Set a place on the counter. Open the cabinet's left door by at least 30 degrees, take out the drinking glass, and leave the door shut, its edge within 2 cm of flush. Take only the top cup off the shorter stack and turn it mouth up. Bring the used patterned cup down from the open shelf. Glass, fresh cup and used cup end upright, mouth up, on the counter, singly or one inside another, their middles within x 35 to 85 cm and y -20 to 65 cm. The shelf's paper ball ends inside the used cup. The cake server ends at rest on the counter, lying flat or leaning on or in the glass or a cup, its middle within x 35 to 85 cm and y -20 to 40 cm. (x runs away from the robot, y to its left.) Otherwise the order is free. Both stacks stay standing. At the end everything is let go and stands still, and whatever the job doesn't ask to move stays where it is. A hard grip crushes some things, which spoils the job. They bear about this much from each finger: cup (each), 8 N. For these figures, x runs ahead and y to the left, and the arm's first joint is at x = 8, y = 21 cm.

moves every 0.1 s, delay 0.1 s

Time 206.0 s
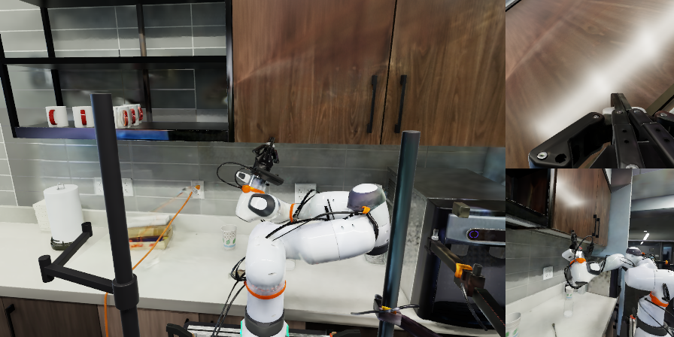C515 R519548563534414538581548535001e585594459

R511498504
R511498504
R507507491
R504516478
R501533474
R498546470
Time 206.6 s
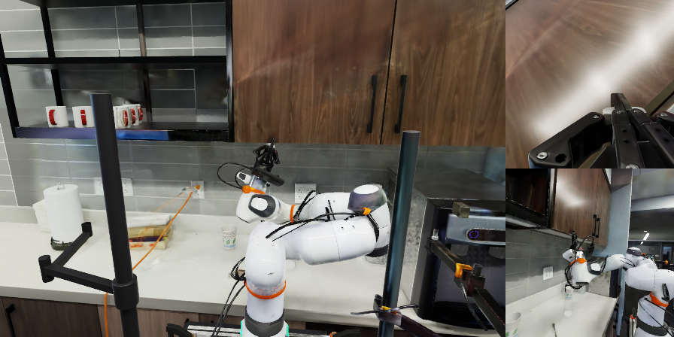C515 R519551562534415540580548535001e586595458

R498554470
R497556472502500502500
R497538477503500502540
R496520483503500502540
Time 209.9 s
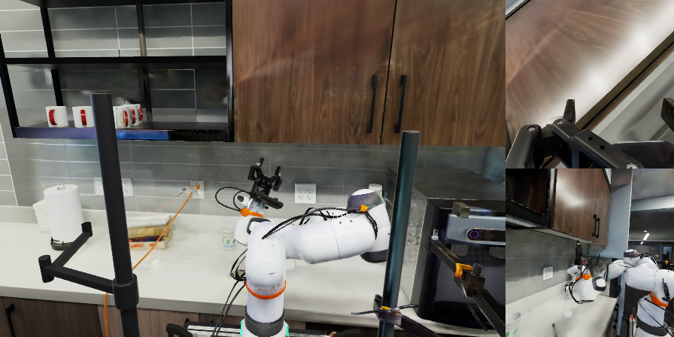C515 R518569553535415539579549536088e586598459

hold
hold
hold
hold
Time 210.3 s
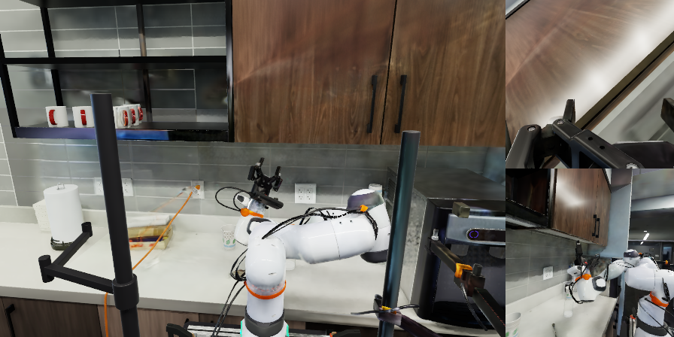C515 R518569553535415539579549536088e586598459

done
